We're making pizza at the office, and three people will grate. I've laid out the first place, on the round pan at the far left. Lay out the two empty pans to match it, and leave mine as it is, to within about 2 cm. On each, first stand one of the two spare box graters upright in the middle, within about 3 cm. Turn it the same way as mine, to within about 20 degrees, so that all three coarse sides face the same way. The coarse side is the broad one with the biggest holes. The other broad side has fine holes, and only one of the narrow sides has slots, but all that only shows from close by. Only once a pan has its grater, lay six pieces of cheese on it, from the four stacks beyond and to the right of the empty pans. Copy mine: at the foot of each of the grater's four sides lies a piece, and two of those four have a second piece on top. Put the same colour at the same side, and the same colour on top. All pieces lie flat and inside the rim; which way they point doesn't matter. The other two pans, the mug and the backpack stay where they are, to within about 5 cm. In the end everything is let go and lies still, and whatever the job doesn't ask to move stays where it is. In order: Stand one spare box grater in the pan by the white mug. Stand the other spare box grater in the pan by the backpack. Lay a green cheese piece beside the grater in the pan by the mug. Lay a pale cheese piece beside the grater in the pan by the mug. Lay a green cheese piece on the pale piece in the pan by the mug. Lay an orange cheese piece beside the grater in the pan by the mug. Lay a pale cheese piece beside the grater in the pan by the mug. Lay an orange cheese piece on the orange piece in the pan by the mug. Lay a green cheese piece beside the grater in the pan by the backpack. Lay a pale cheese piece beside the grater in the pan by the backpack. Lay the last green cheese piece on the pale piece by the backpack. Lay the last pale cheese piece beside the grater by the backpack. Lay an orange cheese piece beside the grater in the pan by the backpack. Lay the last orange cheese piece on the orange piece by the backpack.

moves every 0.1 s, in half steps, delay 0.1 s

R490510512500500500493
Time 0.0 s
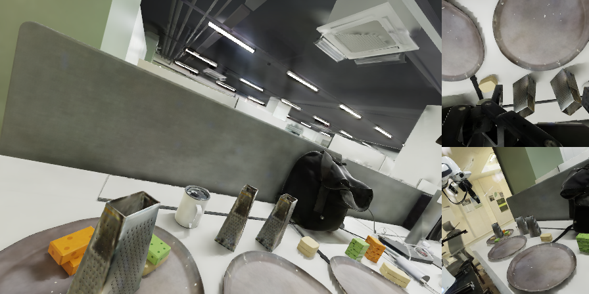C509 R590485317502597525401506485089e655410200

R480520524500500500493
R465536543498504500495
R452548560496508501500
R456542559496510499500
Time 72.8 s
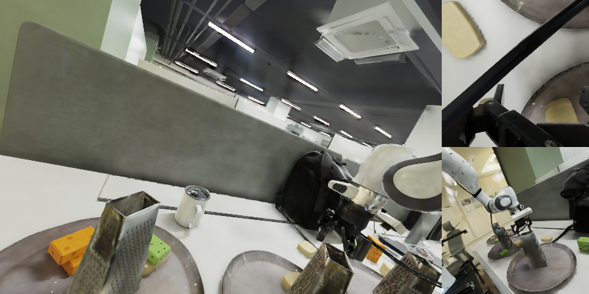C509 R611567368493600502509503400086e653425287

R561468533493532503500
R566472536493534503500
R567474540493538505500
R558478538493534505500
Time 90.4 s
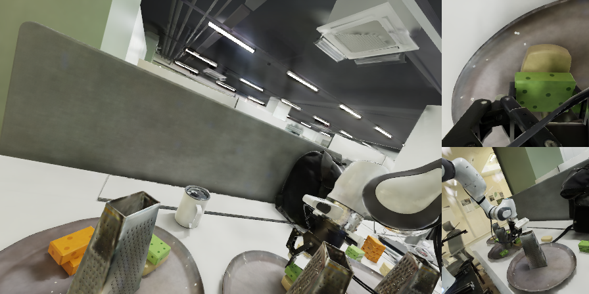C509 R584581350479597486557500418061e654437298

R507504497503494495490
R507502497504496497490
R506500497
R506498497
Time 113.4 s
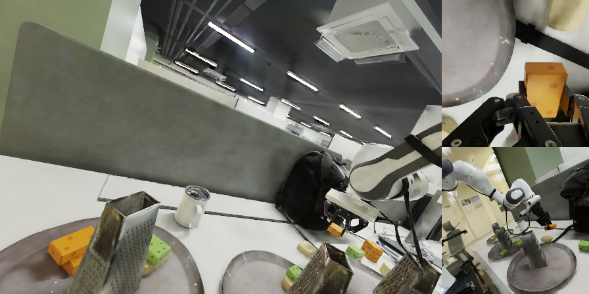C509 R639562403522595521432500573041e626435292

R435488435496522503490
R428488432496524501490
R442488440496518501490
R438490438496518503490
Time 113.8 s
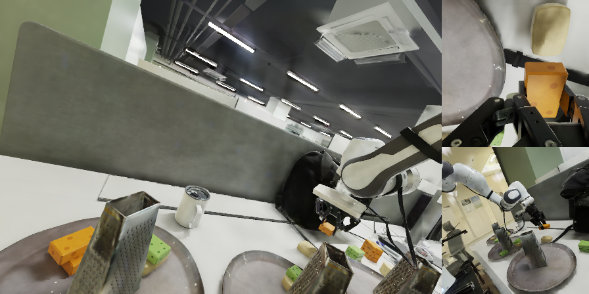C509 R629562399524595519439500579041e621434289

R437492437496520503490
R431492434496524503490
R446490439498520502490
R440492438498520502490
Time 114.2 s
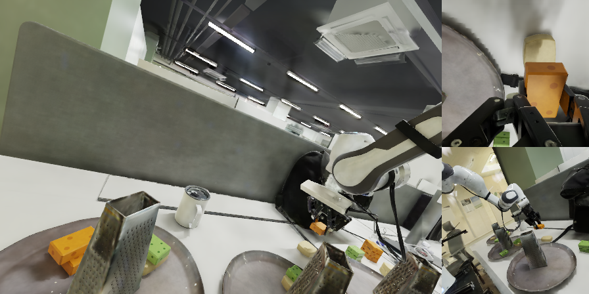C509 R617562393526595516447500585041e615434286

R437492437496522503490
R430494432496524503490
R444492441496520503490
R440494442496520503490
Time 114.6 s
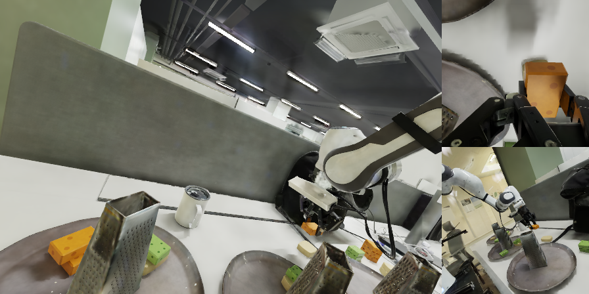C509 R606562387527595514456499590041e610434282

R438496440496522503490
R431498438496524503490
R443498446496520503490
R439500444496518503490
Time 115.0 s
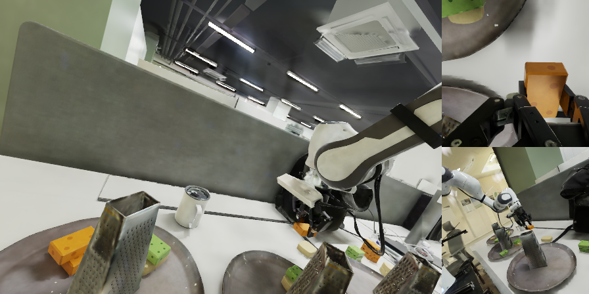C509 R596562381529595512464499593041e606434279

R436504443496518503490
R429508436497518505490
R441510446497516505490
R438516440495512505490
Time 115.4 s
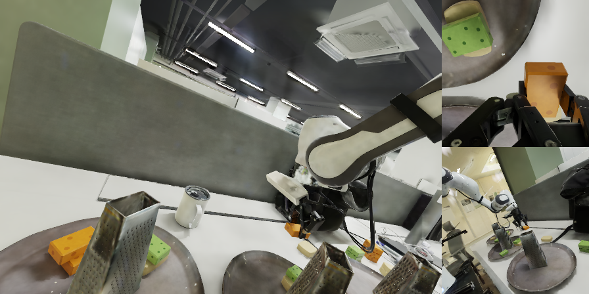C509 R586563375530595510471499596041e603434276

R437520437495510505490
R430524432495508505490
R442522442495506505490
R441526436493504505490
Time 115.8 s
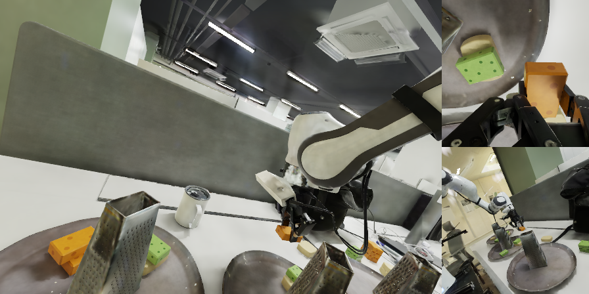C509 R577564368530595510474498597041e600434273

R442530431493504505490
R437534424493506505490
R449528434494506503490
R452534428494504503490
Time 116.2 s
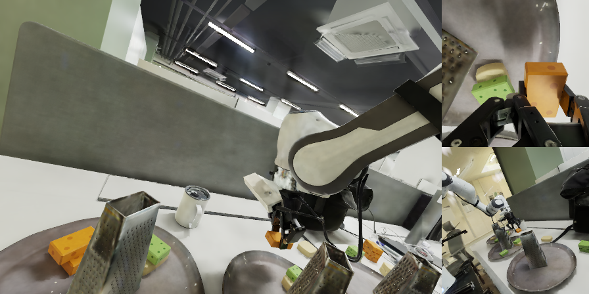C509 R568567361530595510474498597041e597435270

R453538423494504503490
R452544416493504505490
R462538428495504505490
R470542428495504505490
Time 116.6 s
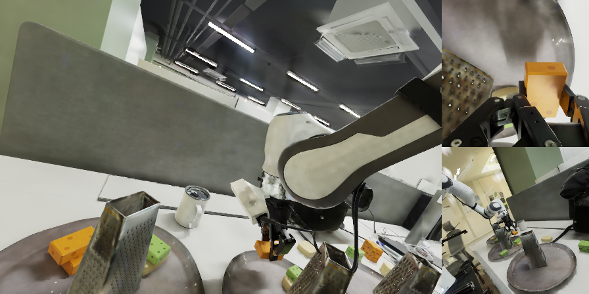C509 R561571353531595510474498597041e594437267

R477542433495504505490
R482544434495504507490
R483542440495504507490
R486536450498504509490
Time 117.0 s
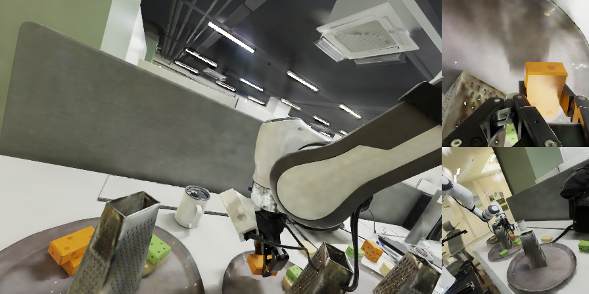C509 R557577344532594509474500597041e591439265

R491534461498504509490
R494532469498504509490
R497532474498504509490
R498532476498504509490
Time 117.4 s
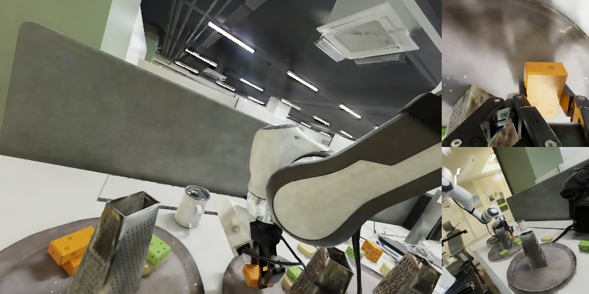C509 R555580341532594509475500597041e589440264

R498530478498504509490
R498530476498504509490
R498528478496502509490
R496522478496502509490
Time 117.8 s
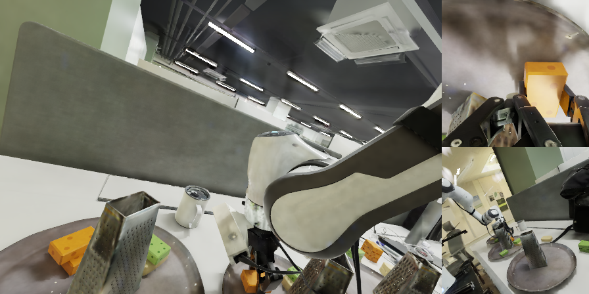C509 R555584340532594509475500597041e588442264

R496516480496502509490
R497512482498504509490
R497510484498504509490
R497508484498504509490
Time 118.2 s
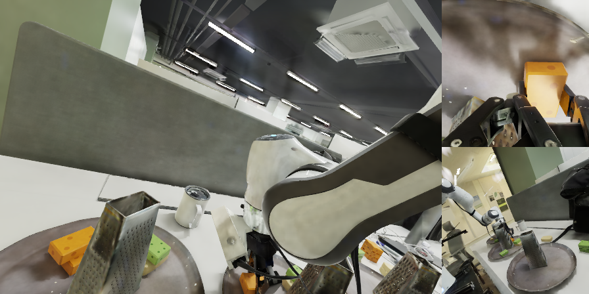C509 R555585340532594509475500597041e588443264

R499508486497502507490
R502504487
R502500491
R502500491
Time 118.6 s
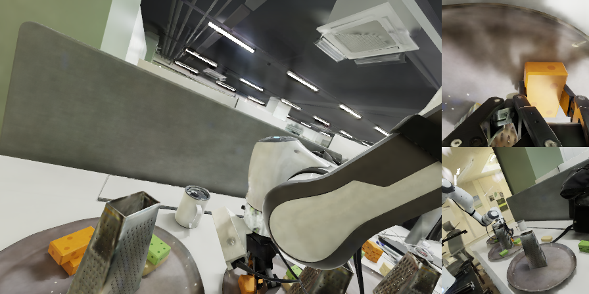C509 R554586339529595508477499597041e588442264

R502500491
R503500493
R503500493
R503500495
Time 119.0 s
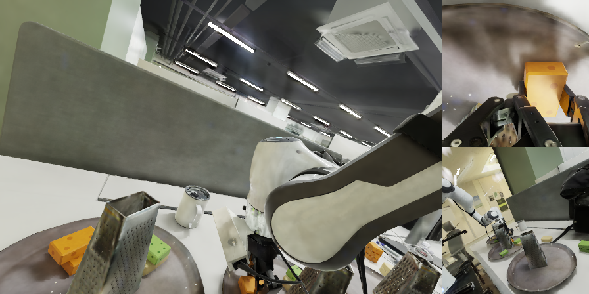C509 R554586338528596508476499597041e588442264

hold
hold
hold
hold
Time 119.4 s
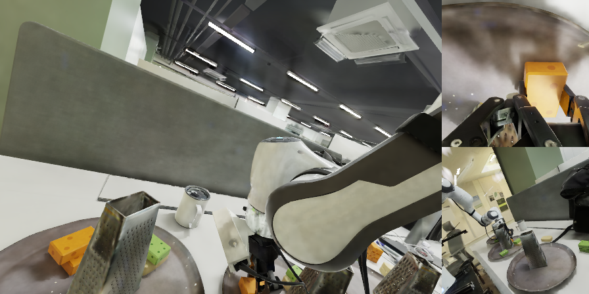C509 R555586337528596507476500597041e589442264

hold
R500500502500500500539
R500498502500500500539
R500498502500500500539
R499496504500500500530
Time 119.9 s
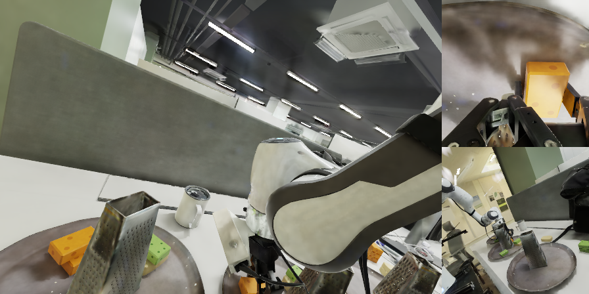C509 R555586337529596507476500597054e589442264

R495476507500500500521
R495460507500500500512
R498432523
R507410535
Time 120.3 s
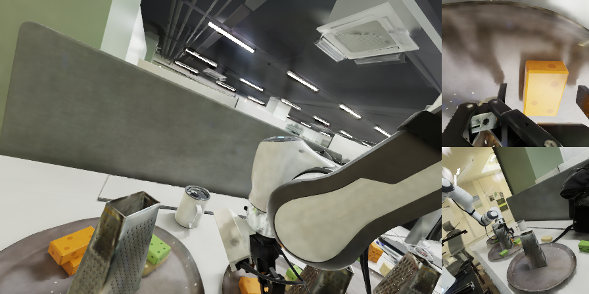C509 R555586337528596507476500597080e589441264

R521408555500498498500
R530416572500496498500
R535430579499494496500
R543448586499490496500
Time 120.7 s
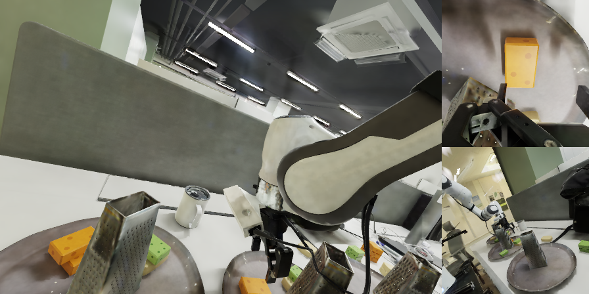C509 R556574345525597507475499597080e594436265

R547462589499486496500
R551470588499484496500
R557480585499484496500
R560486582499484496500
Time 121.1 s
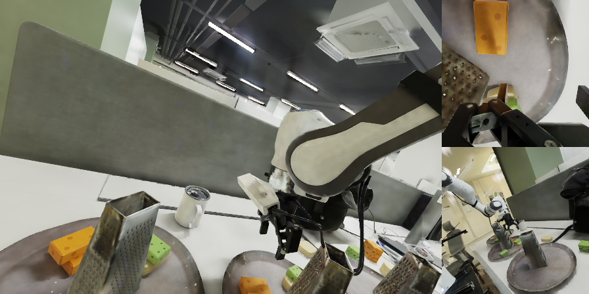C509 R563569357523597507470500596080e598434270

R560492580502484498500
R561500578502484498500
R561508578502482500500
R563512578502482500500
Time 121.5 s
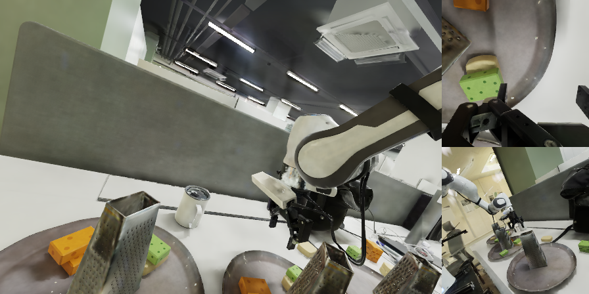C509 R572567366522597507465501594080e601434274

R565518575502482500500
R569522575502482500500
R569526573502482500500
R570528570500484502500
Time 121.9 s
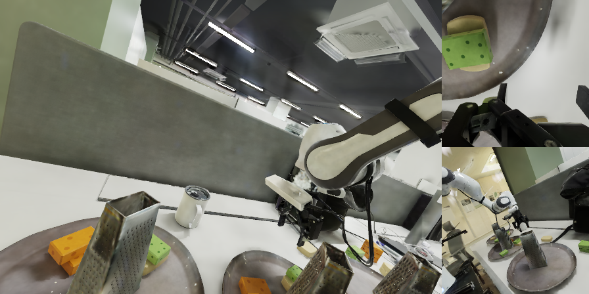C509 R585568376519598508457501590080e607435280

R570530568500484502500
R569530566500484502500
R569532564500484502500
R569532564500484502500
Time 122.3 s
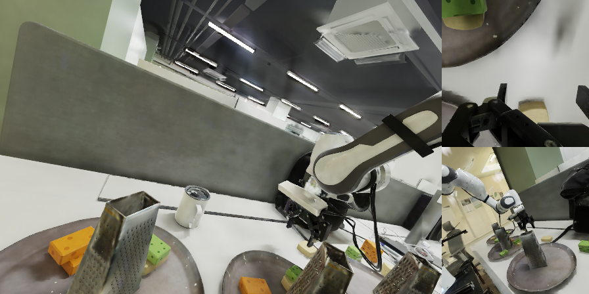C509 R597571384516598508451501587080e612437286

R569532562500484502500
R564532559500486502500
R555530555500488502500
R543528547500490502500
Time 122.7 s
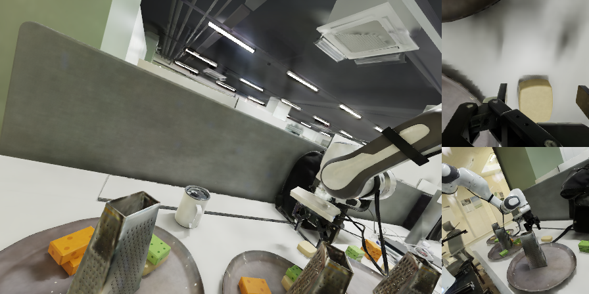C509 R609574390514599509445501583080e618439292

R532526541500492502500
R521522535500494502500
R514522532
R512520530
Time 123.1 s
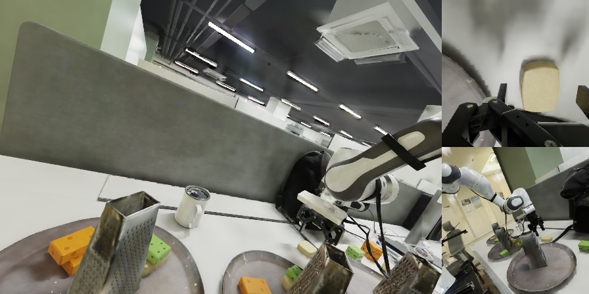C509 R616576394513599509442501581080e622441295

R509520529
R509522527
R509522527
R509522525502496500500
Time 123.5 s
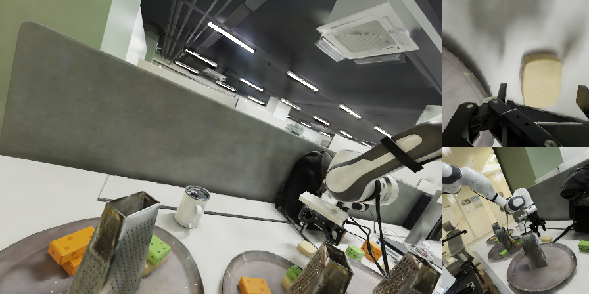C509 R618577396512599509441500581080e623442296

R506520523
R504518522
R499514518
R495512517
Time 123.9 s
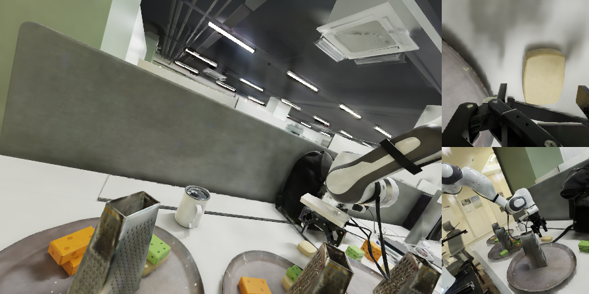C509 R620578397512599509440500580080e624443297

R495512517
R495512517
R497512515
R498510511
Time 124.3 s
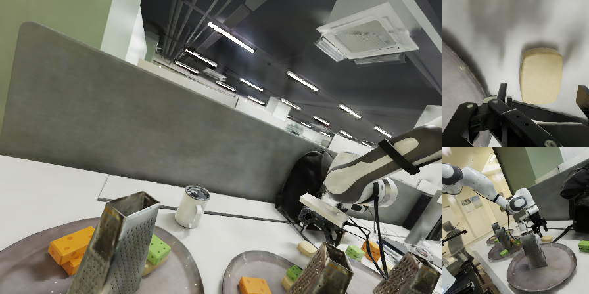C509 R620578398512599509440500580080e624444298

R499506506
hold
hold
R502496500
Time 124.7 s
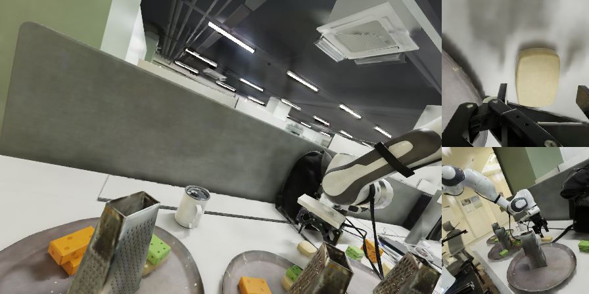C509 R619580399512599510440500580080e623445299

R502496498
R504496497
R503498495
R503498495
R501498496
R501498496
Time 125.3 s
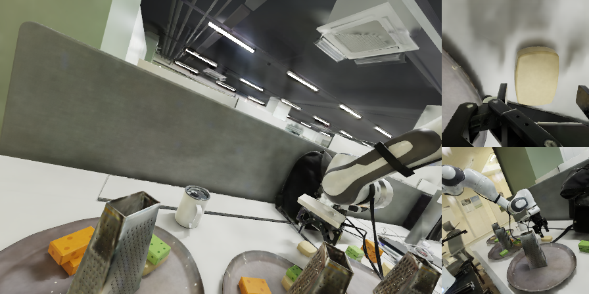C509 R620580399512599510440500580080e623446299

R499498496
R499498496
R499498496
R499498496
R499498496
R499498496
R499498496
R501498496
R501498496
R502496498
R500496498
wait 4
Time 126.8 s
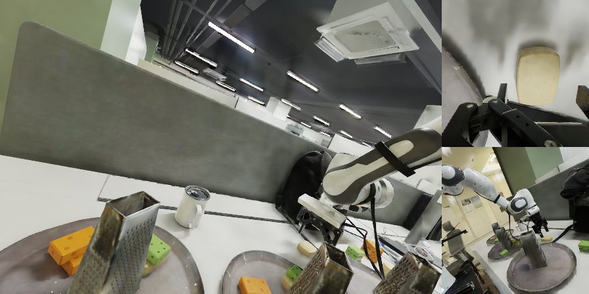C509 R620579399512599510440500580080e623445298

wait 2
R500514500
R502526500
R500534500
R499532504
R498534509
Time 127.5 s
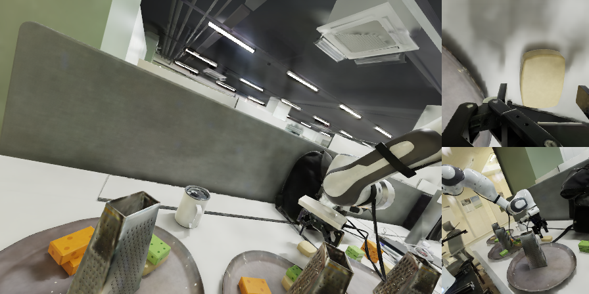C509 R620581397513599509440501580080e623445298

R496534511
R496536513
R496536513502498500500
R495538515
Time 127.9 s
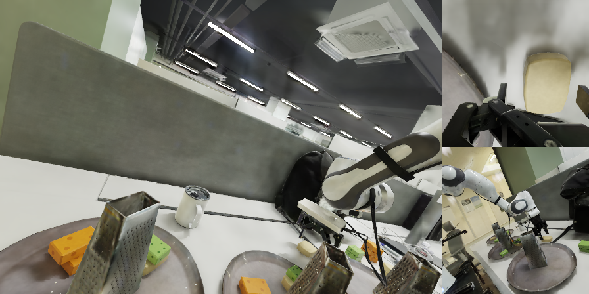C509 R621583397513599508440501580080e623446299

R493536516
R493530518
R492524520
R492518522
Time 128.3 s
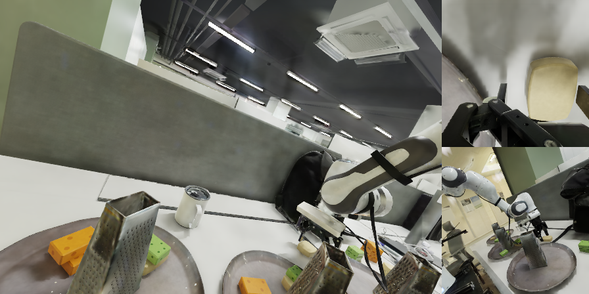C509 R621586396513599508440502580080e623448300

R492516522
R492516522
R494518522
R495518519
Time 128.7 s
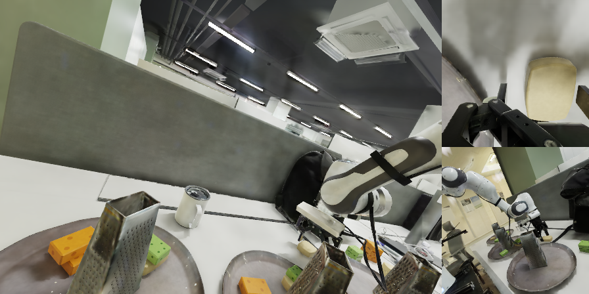C509 R620586397513599508440501580080e623448300

R497514515
R500510508
R501502504
hold
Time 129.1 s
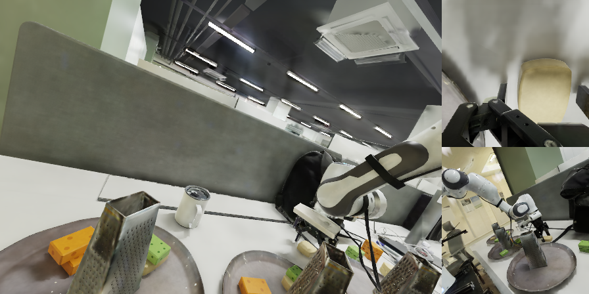C509 R620588399513599509439501579080e622451301

R502494500
R500494498
R499496494
R499496494
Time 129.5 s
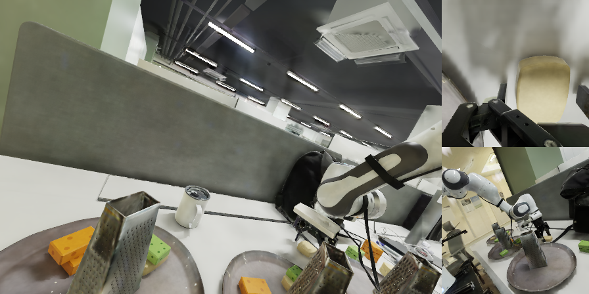C509 R620588399513599510439500580080e623451302

R499496494
R501496494
R501496494
R501496494
R501496494
R501496494
R501496494
R501496494
R501496496
R501498496
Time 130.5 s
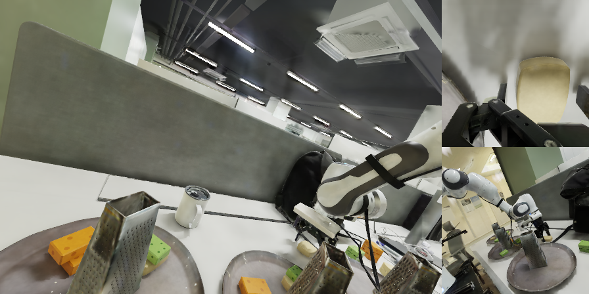C509 R620588399513599509439500580080e623451301

hold
hold
hold
hold
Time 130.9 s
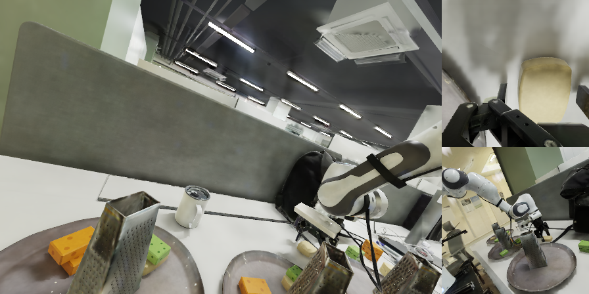C509 R620588398513599509440500580080e623450301

hold
R500500502500498500460
R500500502500498500460
R500500502500498500460
R500502502500498500460
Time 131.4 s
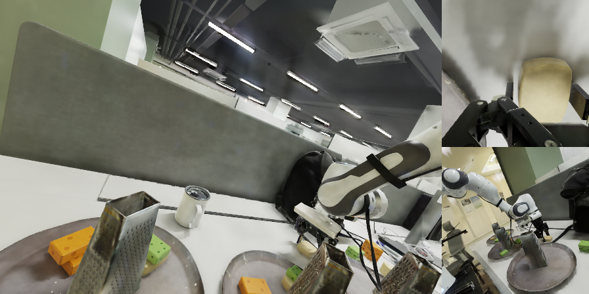C509 R620588398513599509439500580061e623450301

R500502502500500500460
R500502502500500500460
R500490502500500500460
R500478502500500500460
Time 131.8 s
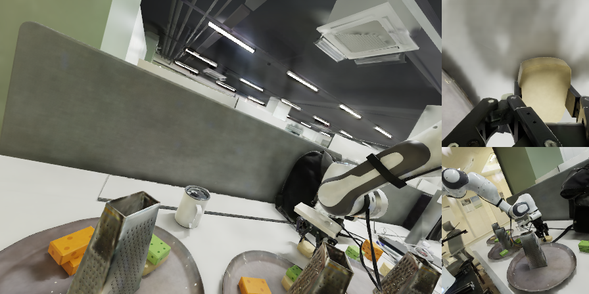C509 R620588398513599509439500579050e623450301

R500448502500500500460
R502420500
R503428495
R506446491
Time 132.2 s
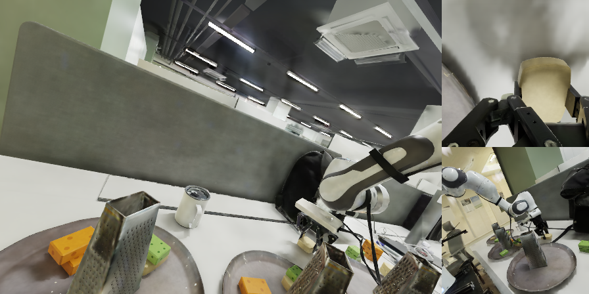C509 R619583400512599510439499579050e623448300

R510472488
R510490488
R509500492
R506500497
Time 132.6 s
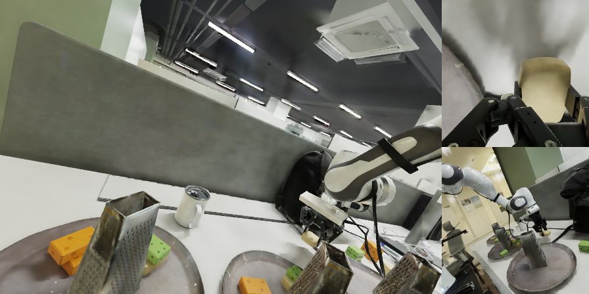C509 R619577399512599509439500579050e624444298

hold
R499498504
R499498504
R499498504
